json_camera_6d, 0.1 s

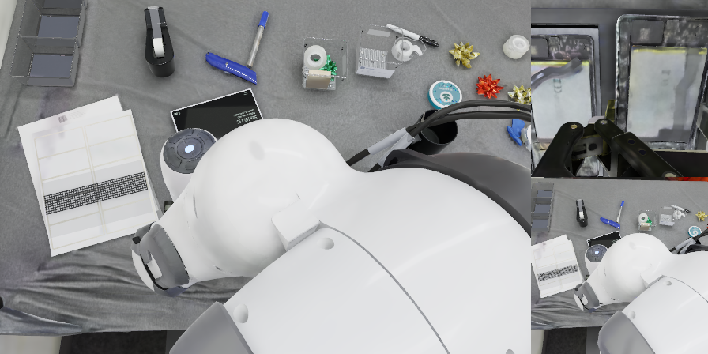R -115 91 875, -5 37 93, -100 -1 -5, 76. Camera 899, 7 -35 -93
{"arm": {"position": [-0.115, 0.091, 0.875], "rotation": [0.014, 0.929, -0.371, -0.998, -0.007, -0.054], "gripper": 0.076}}

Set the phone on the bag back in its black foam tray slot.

{"arm": {"position": [-0.120, 0.081, 0.880], "rotation": [0.039, 0.936, -0.350, -0.997, 0.014, -0.072], "gripper": 0.036}}
